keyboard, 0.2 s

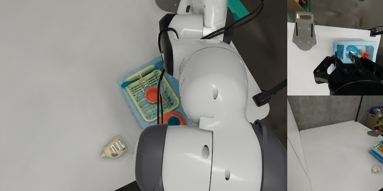R 211 916 430, 17 98 9, 50 -1 -86, 51. Camera 1097, 0 97 24, 100 0 0

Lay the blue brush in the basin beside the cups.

> d1 f3 w1
